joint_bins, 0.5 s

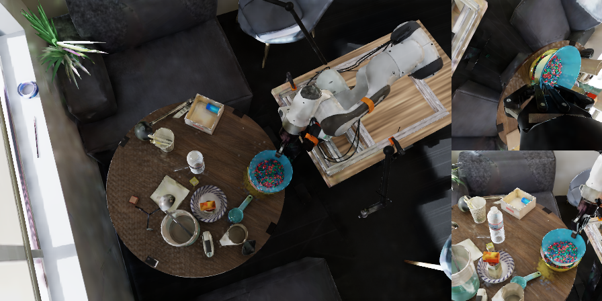R joints -4 -58 14 -167 30 128 48, 342 95 102, 33 25 -91, 76 50 42, 4. Camera 724 316 1455, -14 -24 -96, -88 47 1

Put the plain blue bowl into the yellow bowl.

125 129 132 124 136 131 121 0
